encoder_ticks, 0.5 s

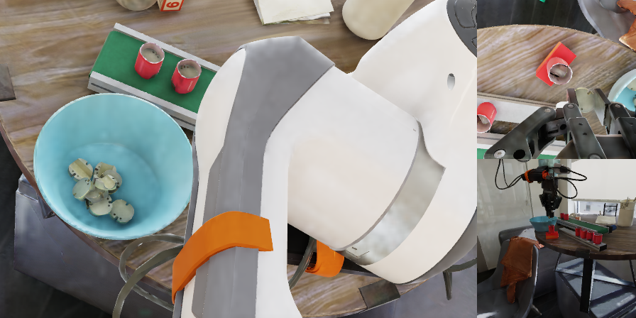R joints -7 2 -21 -105 7 106 -18, 514 -243 115, 1 10 -99, 18 98 10, 25. Camera 298 0 711, 40 -34 -85, -14 -94 31
1972,2066,1804,853,2124,3253,1840,25

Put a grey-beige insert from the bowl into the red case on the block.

1968,2031,1797,789,2092,3304,1755,0
